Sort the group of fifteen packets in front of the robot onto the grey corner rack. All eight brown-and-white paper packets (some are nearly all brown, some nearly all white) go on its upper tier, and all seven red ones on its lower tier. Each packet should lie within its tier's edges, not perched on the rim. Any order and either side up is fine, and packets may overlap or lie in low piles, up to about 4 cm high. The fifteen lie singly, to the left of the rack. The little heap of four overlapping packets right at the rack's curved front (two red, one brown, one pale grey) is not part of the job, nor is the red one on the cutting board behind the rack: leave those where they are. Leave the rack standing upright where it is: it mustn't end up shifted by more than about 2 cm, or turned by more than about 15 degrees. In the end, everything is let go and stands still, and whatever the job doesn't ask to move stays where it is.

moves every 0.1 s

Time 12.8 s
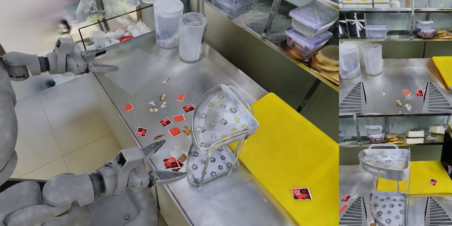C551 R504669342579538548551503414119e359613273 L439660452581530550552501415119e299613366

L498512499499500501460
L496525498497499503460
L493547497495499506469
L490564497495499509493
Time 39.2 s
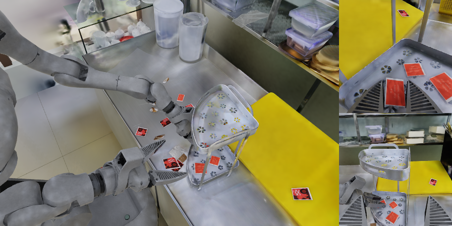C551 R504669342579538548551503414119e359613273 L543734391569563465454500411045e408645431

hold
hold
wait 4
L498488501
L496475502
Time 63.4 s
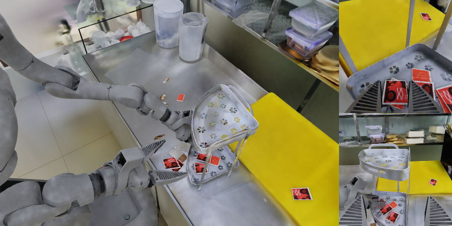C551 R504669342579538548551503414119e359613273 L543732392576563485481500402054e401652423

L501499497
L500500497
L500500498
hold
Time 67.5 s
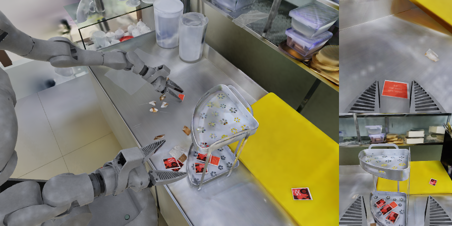C551 R504669342579538548551503414119e359613273 L516744478577563490487501401063e392637451

hold
L500501500500500500477
L500501500500500500477
L500501500500500500490
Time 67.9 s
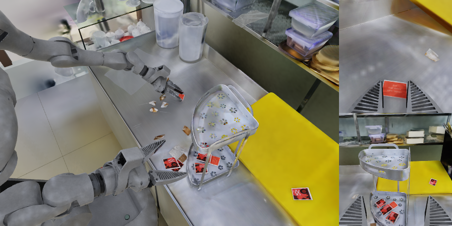C551 R504669342579538548551503414119e359613273 L516744478577563490487501401048e392637451

L500500500500500500493
L498492500500500500493
L496484501500500500494
L492478504500499500504
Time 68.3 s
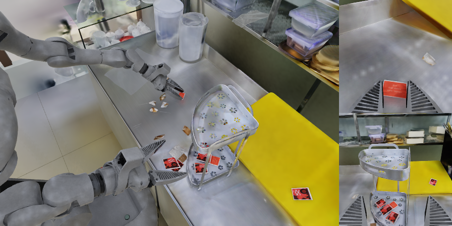C551 R504669342579538548551503414119e359613273 L516739477577562489486501401048e388638451

L491475504
L493486503
L495498503
L497502503
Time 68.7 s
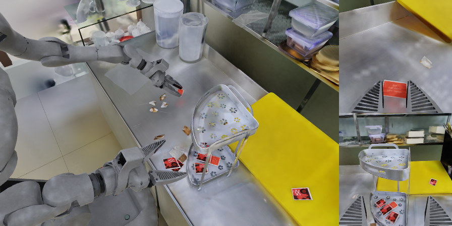C551 R504669342579538548551503414119e359613273 L514734477577563490486501401048e382638453

L499500503
L500500503
hold
hold
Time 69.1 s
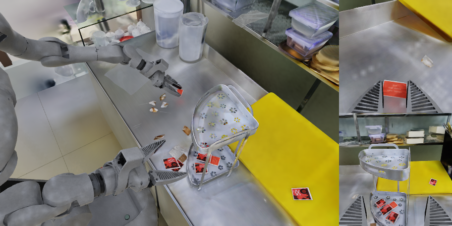C551 R504669342579538548551503414119e359613273 L514734478577563490487501401048e382638453

L501498500
L501498500
hold
hold
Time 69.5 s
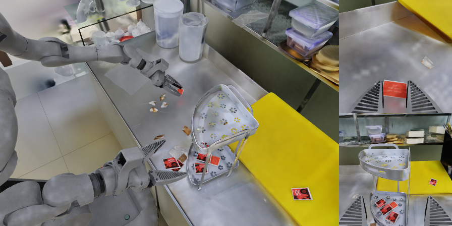C551 R504669342579538548551503414119e359613273 L514734478577562490487501401048e381639452

hold
L499499488499501500507
L498497475
L496494452500503501500
L494493434500505501500
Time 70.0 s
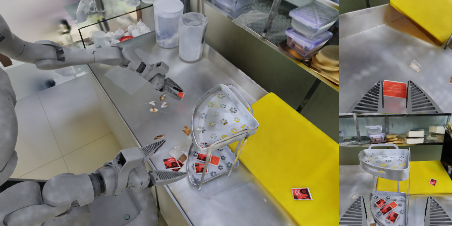C551 R504669342579538548551503414119e359613273 L514730465577562488484501401048e376642450

L493493425499505501500
L492493424499505501500
L493492421499505501500
L493492420500506501500
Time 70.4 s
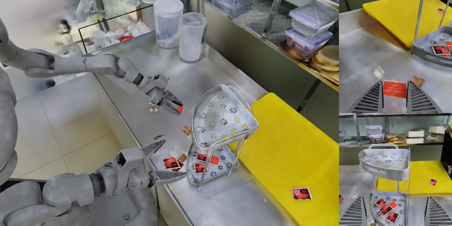C551 R504669342579538548551503414119e359613273 L513726435576563483478501403048e369647444

L494492421500506500500
L495491423500505500500e495517475
L496491423499505500500e501517473
L499490421499505500500
